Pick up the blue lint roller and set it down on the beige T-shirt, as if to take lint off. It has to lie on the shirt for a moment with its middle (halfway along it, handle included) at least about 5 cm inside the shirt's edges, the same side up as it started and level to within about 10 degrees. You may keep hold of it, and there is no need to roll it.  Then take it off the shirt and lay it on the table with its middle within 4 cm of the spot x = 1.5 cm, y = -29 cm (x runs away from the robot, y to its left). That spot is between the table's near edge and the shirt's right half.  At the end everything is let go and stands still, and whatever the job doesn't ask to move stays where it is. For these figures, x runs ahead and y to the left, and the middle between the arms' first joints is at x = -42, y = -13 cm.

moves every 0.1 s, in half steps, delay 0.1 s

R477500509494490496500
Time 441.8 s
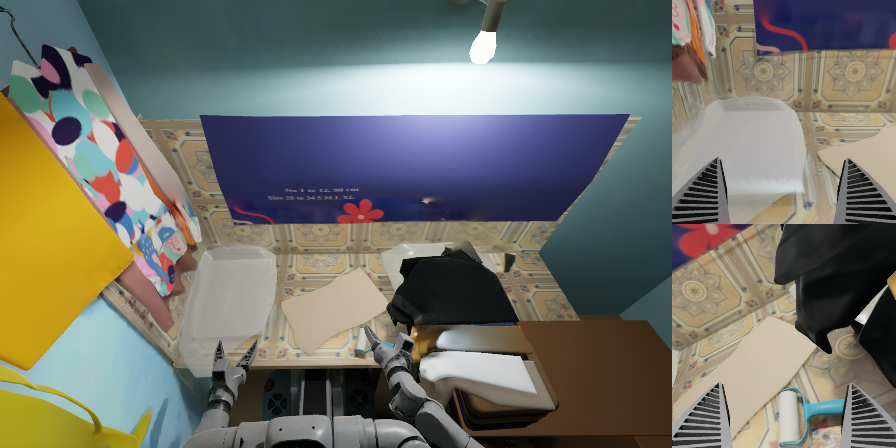C546 R538777382493561579589539478119e594730246 L408774374495534594600502505119e392731211

R457502518489482489500
R424494534483466483493
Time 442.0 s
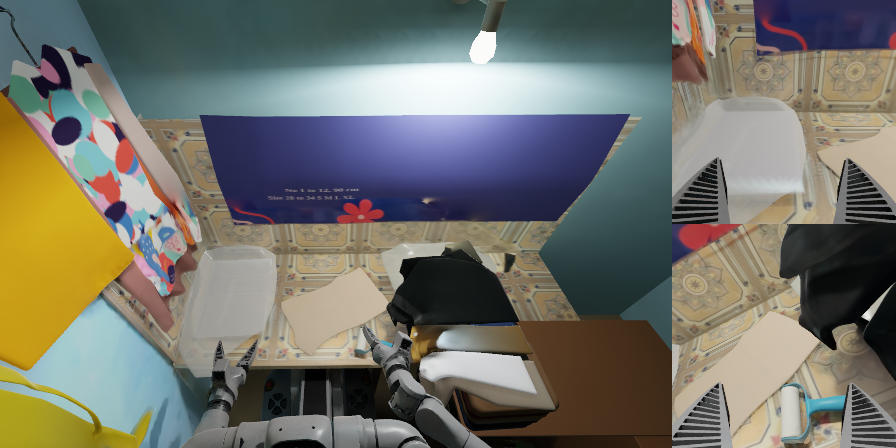C546 R535778382491564576591537480119e597730252 L408774374495534594600502505119e392731211

R400490543479454483493
R406482543481450485494
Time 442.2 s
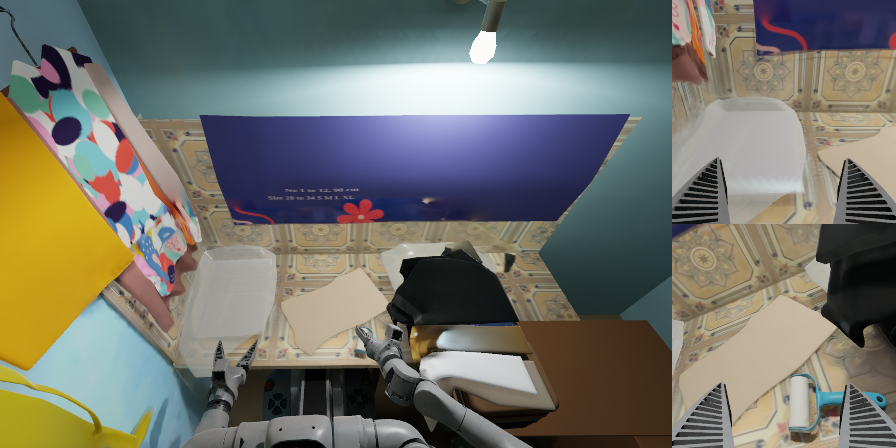C546 R526779385484571569594532489113e602727269 L408774374495534594600502505119e392731211

R420480536483452489500
R445482525488464493500
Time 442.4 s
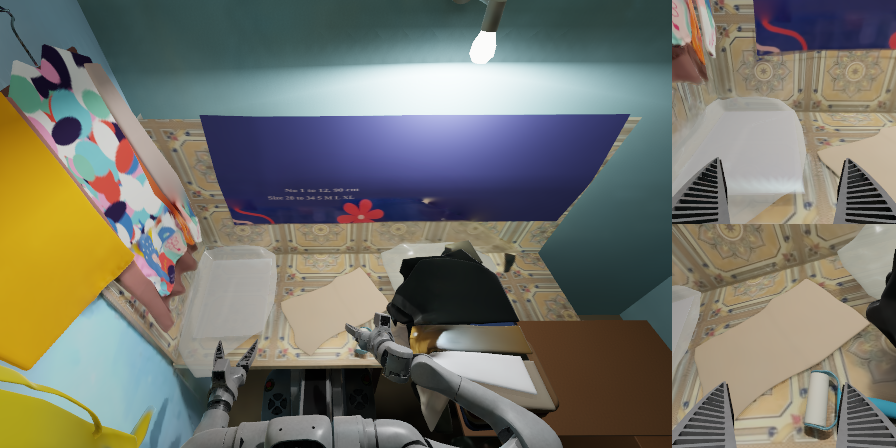C546 R517778388477577560596527502109e604721286 L408774374495534594600502505119e392731211

R467486516492476496500
R479488509494480496494
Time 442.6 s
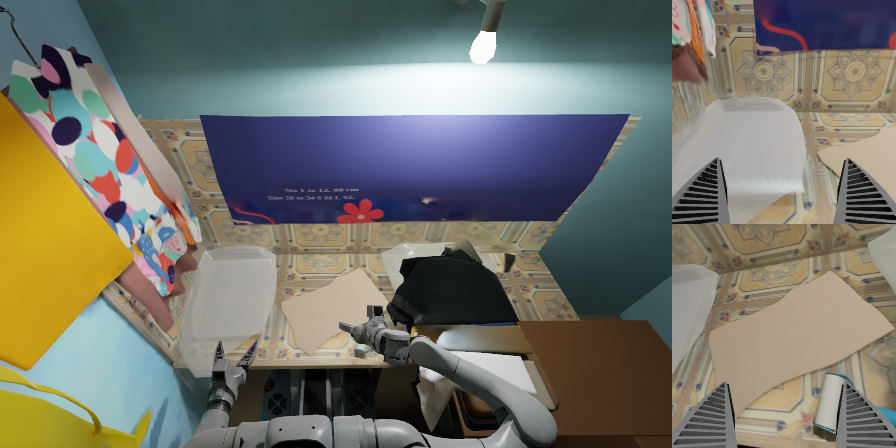C546 R512778389472580552596526512109e604718295 L408774374495534594600502505119e392731211

R483464525500480494494
R486456529502478492494e494504572
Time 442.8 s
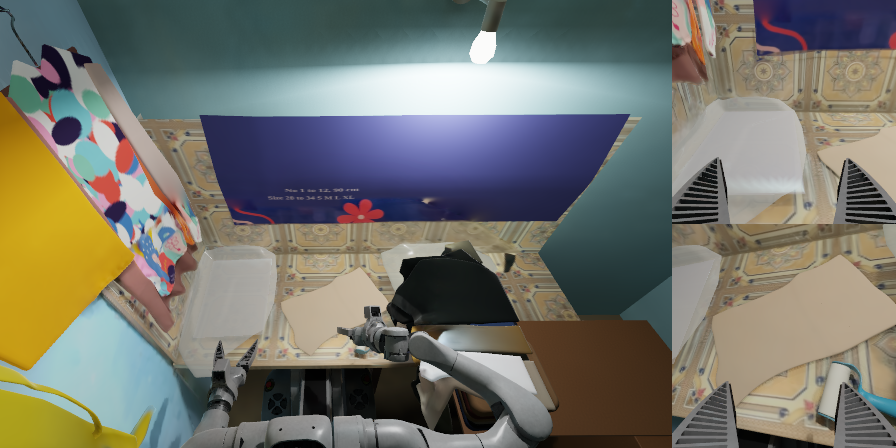C546 R511780388470583547595526515104e603720298 L408774374495534594600502505119e392731211

R488454529503474490500e494498576
R497456526503472484495e489500584
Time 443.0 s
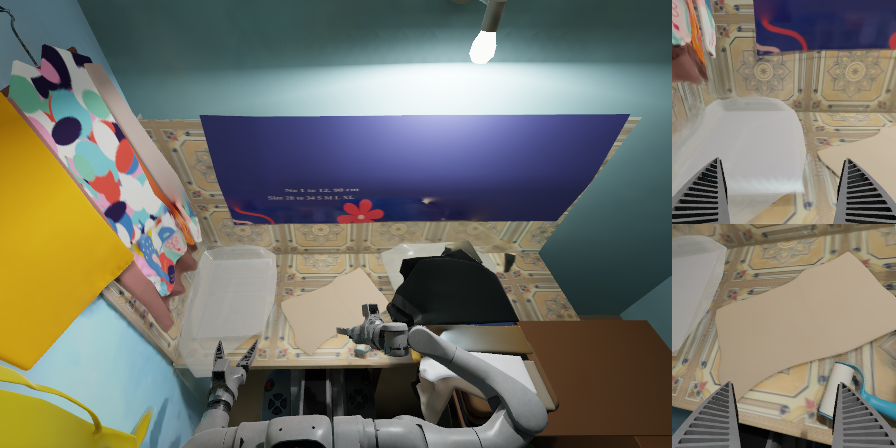C546 R510780388469584544595525520100e603721303 L408774374495534594600502505119e392731211

R501456526503468480500e485494589
R503456522503468478500e487474585
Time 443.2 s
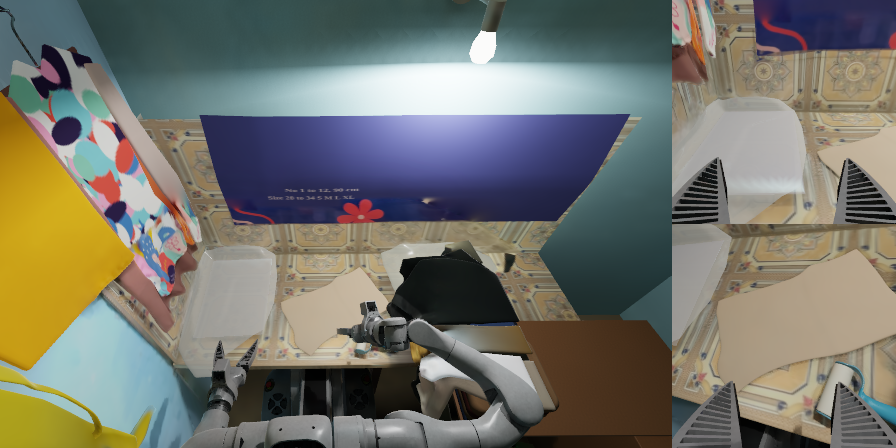C546 R510780388469586541594522525097e602722307 L408774374495534594600502505119e392731211

R505458522505468476500e490454580
R511460521507470474494e492440570
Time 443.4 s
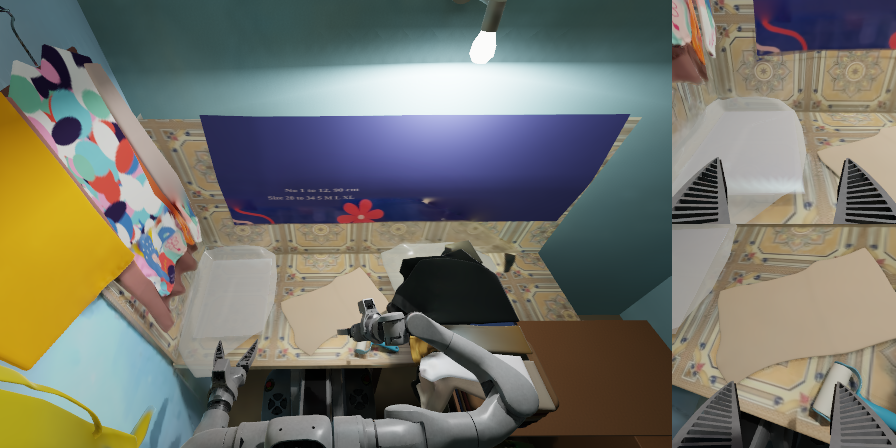C546 R509781388470588537593518531096e602721312 L408774374495534594600502505119e392731211

R517462519509470472494e493430562
R523466519512470469494e491420556
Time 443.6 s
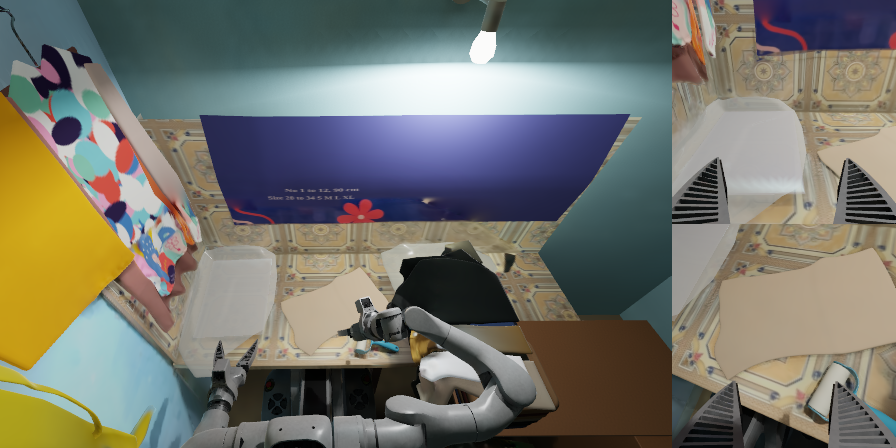C546 R510781387472590534592514537091e601719316 L408774374495534594600502505119e392731211

R527468519514470467500e489410551
R533478518516468459495e485394551
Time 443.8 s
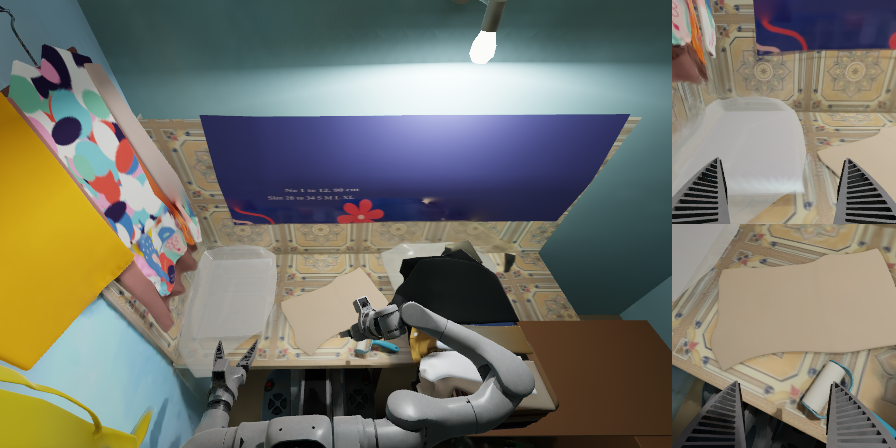C546 R511781387475591532590509543087e601715320 L408774374495534594600502505119e392731211

R541488516519464451500e479376555
R555510515525458437500e468344564
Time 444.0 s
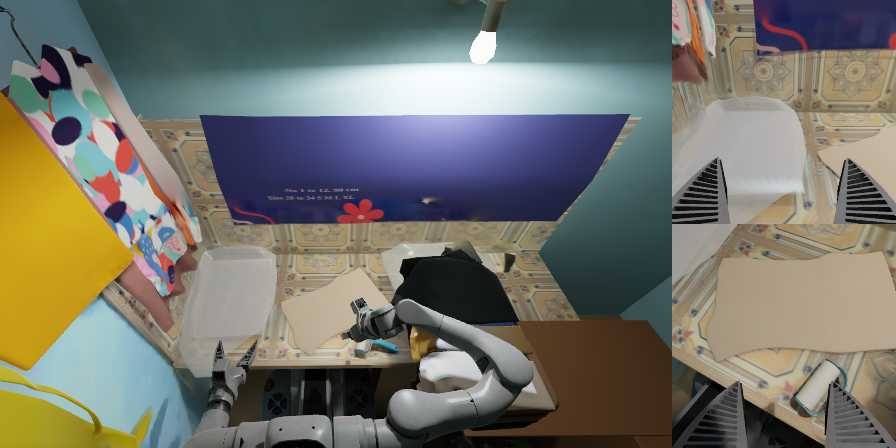C546 R511782386480593532587502549084e600710323 L408774374495534594600502505119e392731211

R569530516532452424500e446306581
R585554519539450416494e408274601
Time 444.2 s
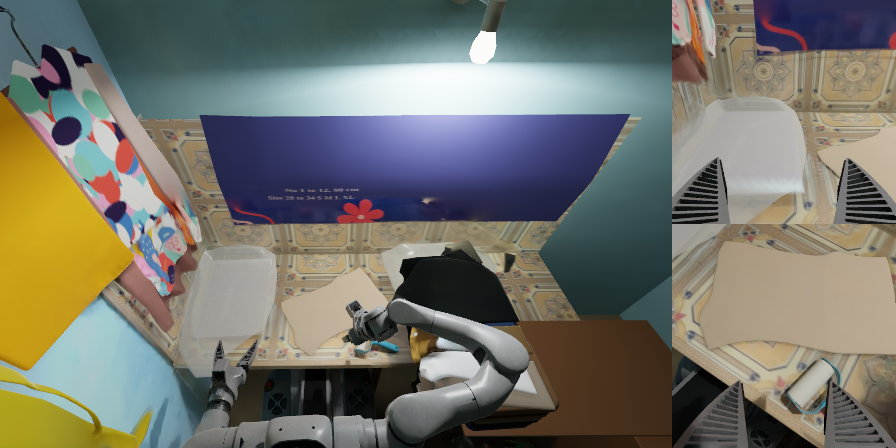C546 R512785385487594533582492557083e597703329 L408774374495534594600502505119e392731211

R603570524543448412494e349252624
R622566533522448419494e346282602
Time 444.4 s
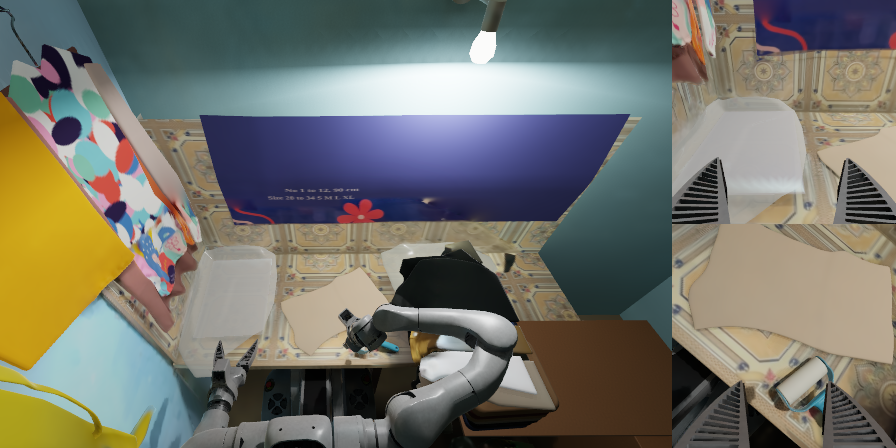C546 R513791384498593538572475565078e592692336 L408774374495534594600502505119e392731211

R632558539502450428500e354330578
R606534546477458441495e361388561
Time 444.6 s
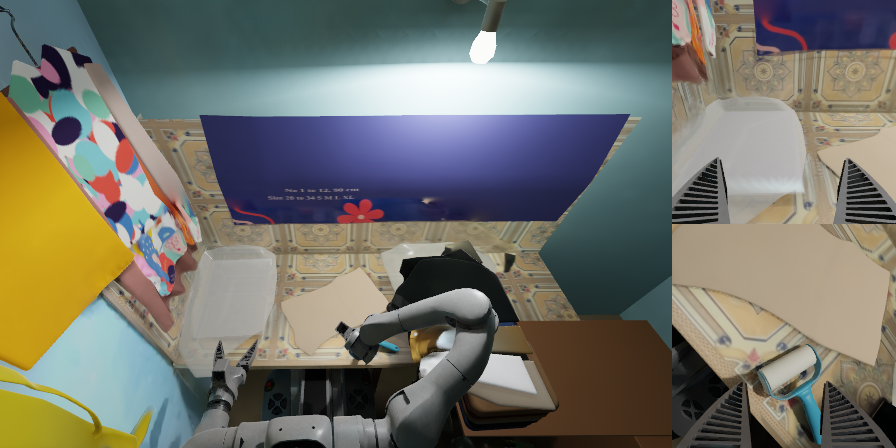C546 R522799384512590541554459574074e580676345 L408774374495534594600502505119e392731211

R554512537458468454500
R519502519473484477500
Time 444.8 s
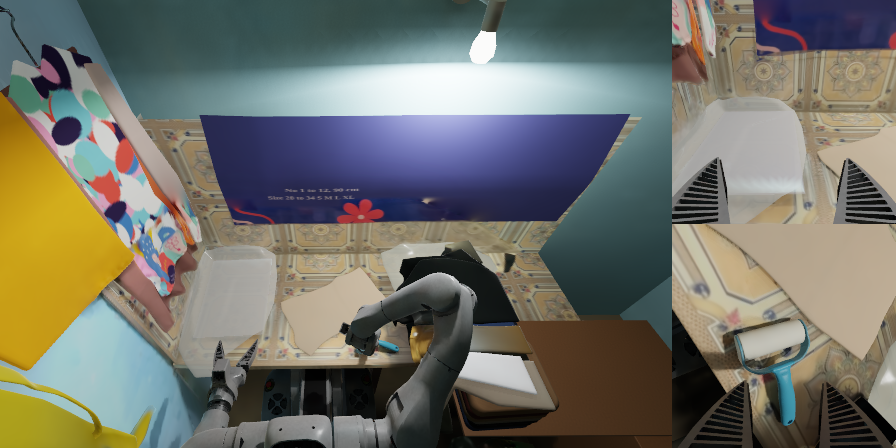C546 R530802388524591533535460585071e568667351 L408774374495534594600502505119e392731211

R514502507493496490500
R502502498
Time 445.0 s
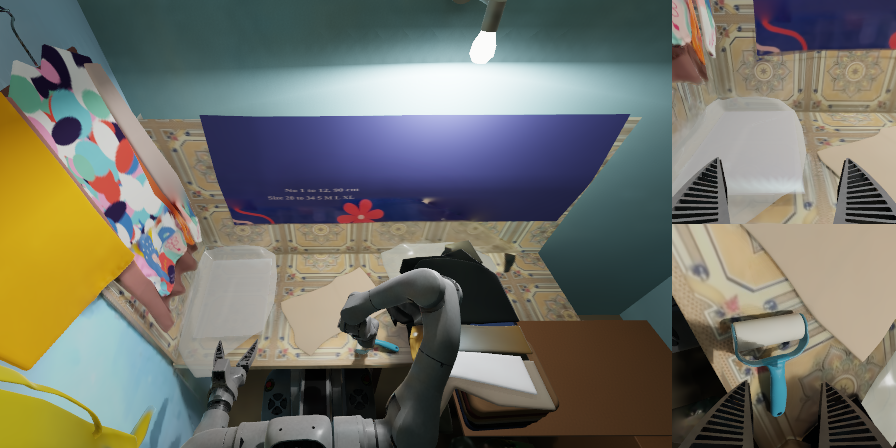C546 R532802390529592528529464589070e562665354 L408774374495534594600502505119e392731211

hold
hold
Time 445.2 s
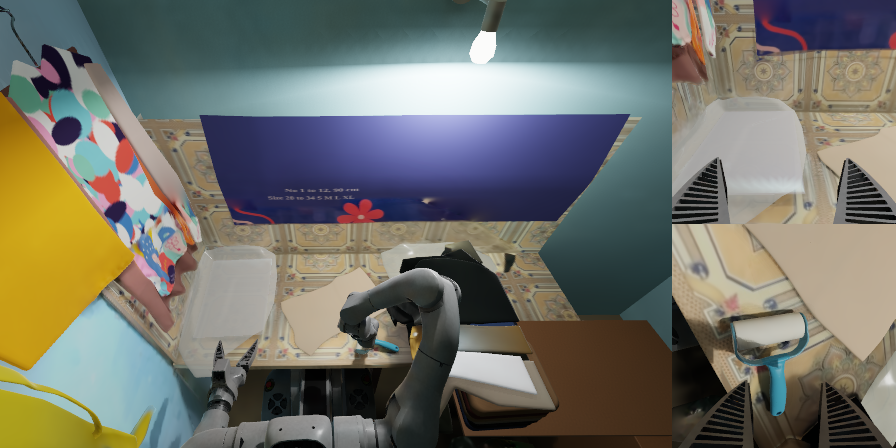C546 R532802390529591528528464589070e561666354 L408774374495534594600502505119e392731211

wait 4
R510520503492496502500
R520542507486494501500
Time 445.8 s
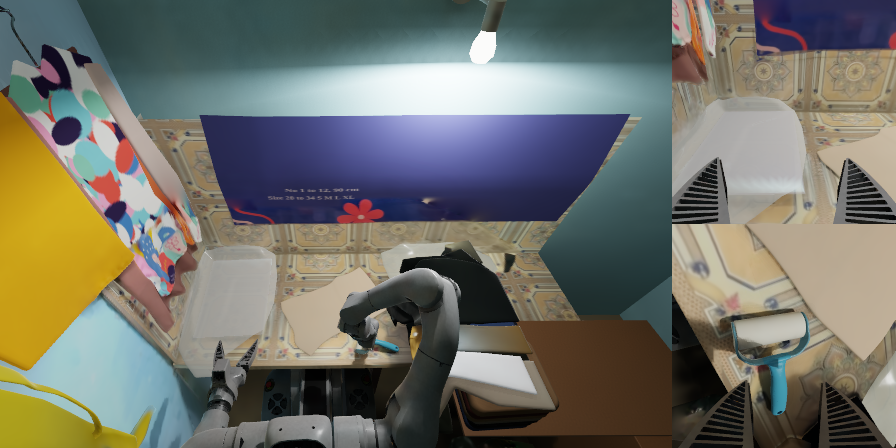C546 R532803390529592527528465589070e561666354 L408774374495534594600502505119e392731211

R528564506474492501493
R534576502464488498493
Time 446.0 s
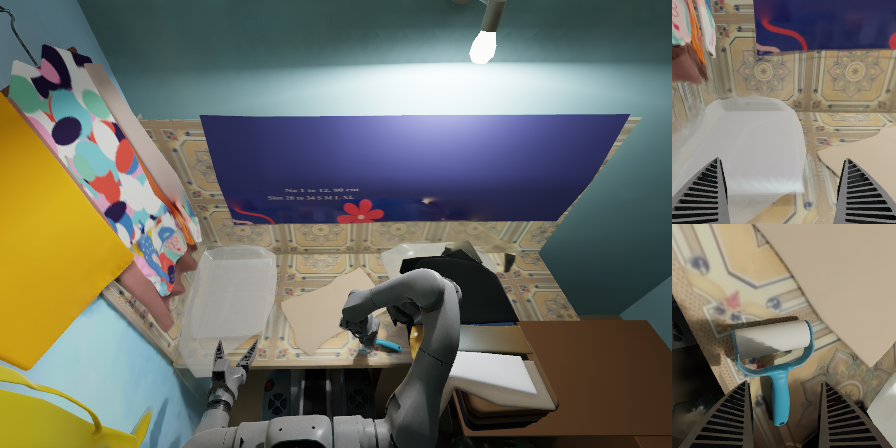C546 R534807392527593523525470592068e563670355 L408774374495534594600502505119e392731211

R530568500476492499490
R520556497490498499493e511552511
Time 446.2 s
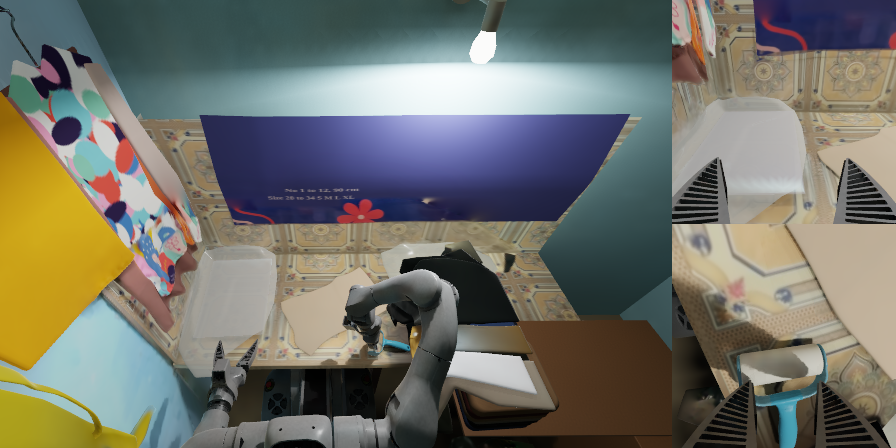C546 R536814392527595514521480596060e563675357 L408774374495534594600502505119e392731211

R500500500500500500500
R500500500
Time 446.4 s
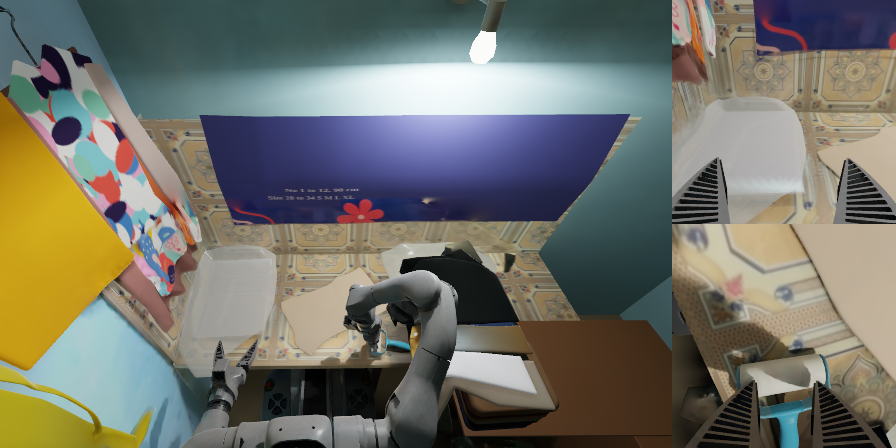C546 R537815393527595512521482596055e563677358 L408774374495534594600502505119e392731211

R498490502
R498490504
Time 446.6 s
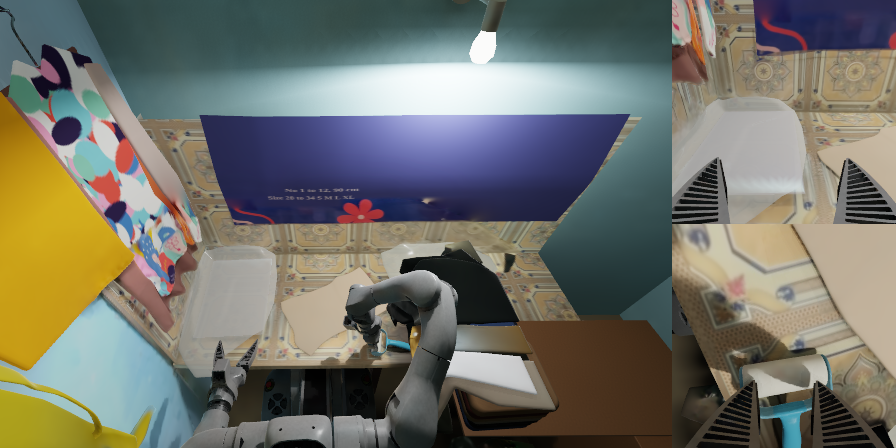C546 R537815393527595512521482596055e563677357 L408774374495534594600502505119e392731211

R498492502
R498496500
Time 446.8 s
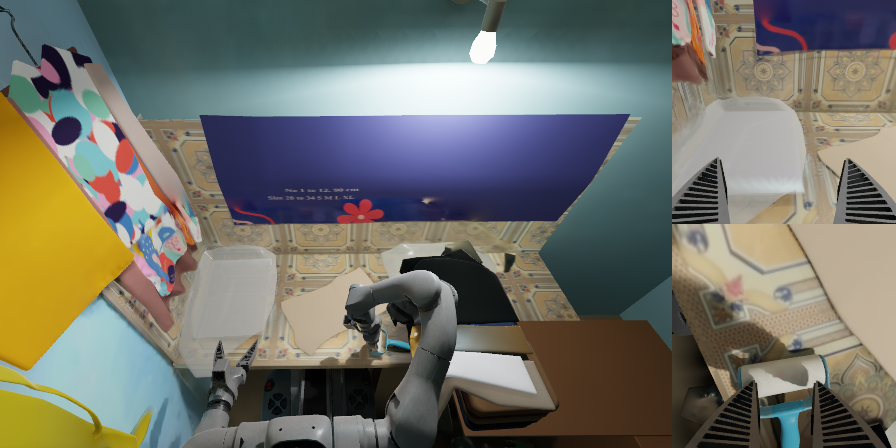C546 R537814393528595512521481596055e563676357 L408774374495534594600502505119e392731211

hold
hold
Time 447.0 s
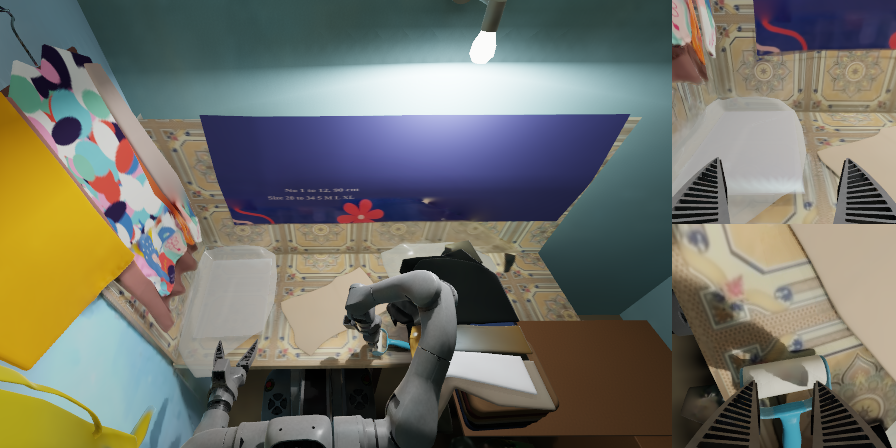C546 R537814393527595512521481596055e563676357 L408774374495534594600502505119e392731211

hold
hold
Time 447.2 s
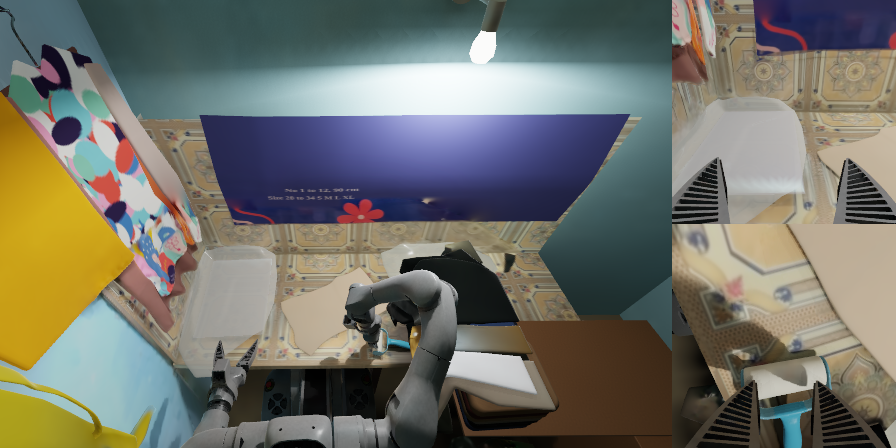C546 R536814393527595512521481596055e563676357 L408774374495534594600502505119e392731211

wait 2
Re482476499
Re462454500
Re450444497
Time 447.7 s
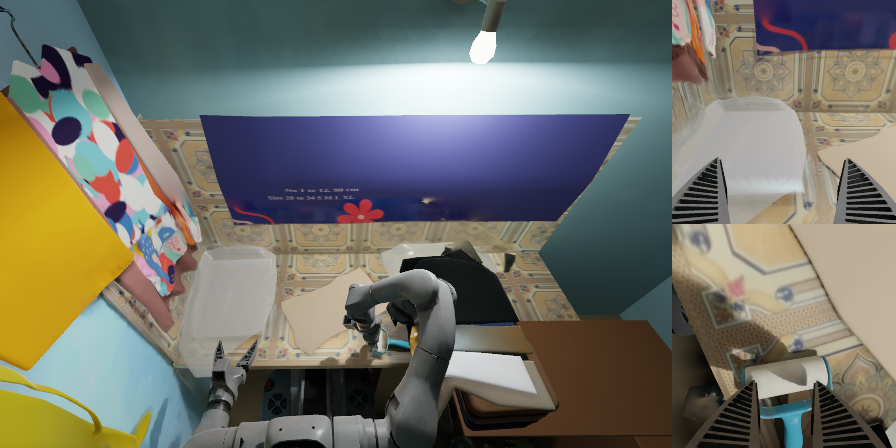C546 R536814392527595512521482596055e561673357 L408774374495534594600502505119e392731211

R498498504e444444497
R504498502e436444495
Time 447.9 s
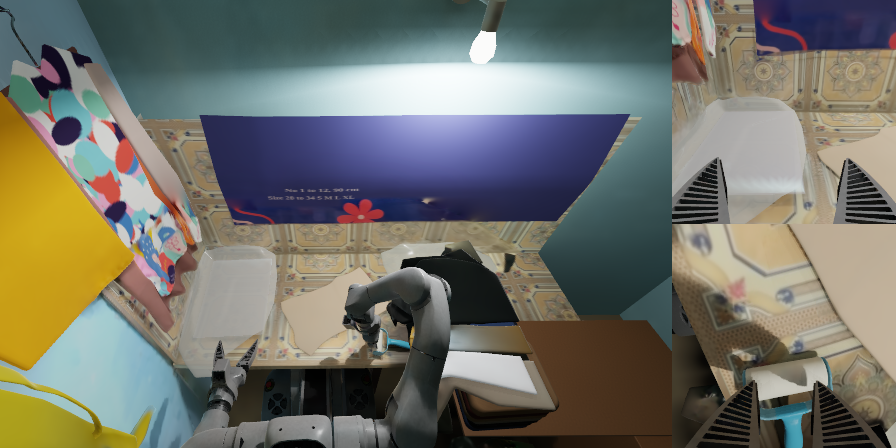C546 R536814392527595512521482596055e557669357 L408774374495534594600502505119e392731211

R506498504e428442490
R506496506e421442488
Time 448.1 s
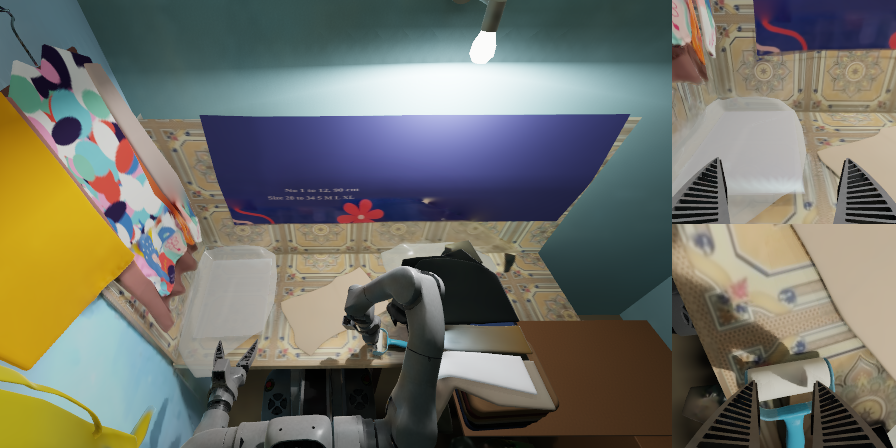C546 R536814392527596512521482596055e552665357 L408774374495534594600502505119e392731211

R506496508e415446485
R506496508
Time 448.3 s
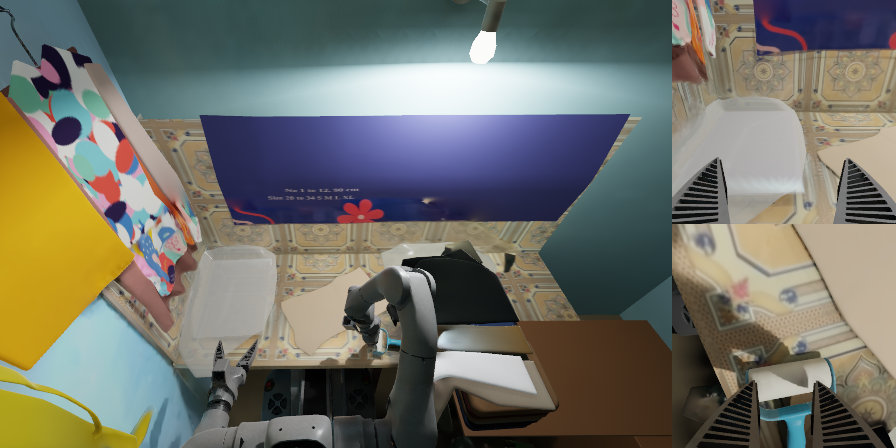C546 R536814392527596512521482596055e547661356 L408774374495534594600502505119e392731211

R506494508
R508498502
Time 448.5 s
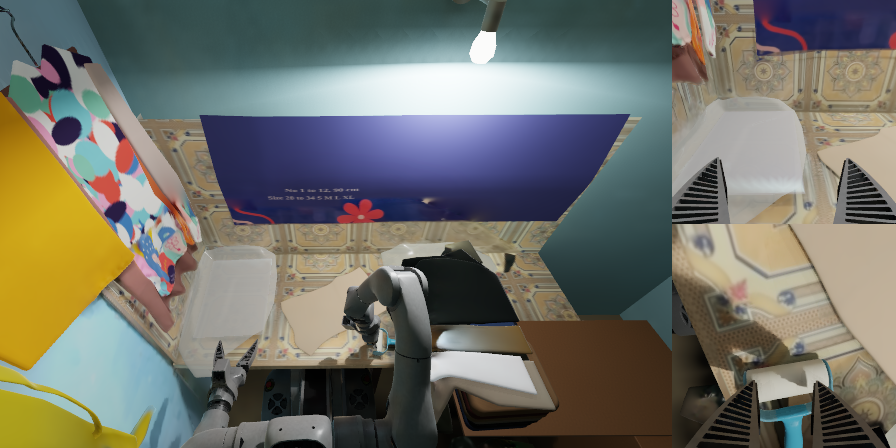C546 R535814392527595512520482596055e543659356 L408774374495534594600502505119e392731211

R504500502
hold
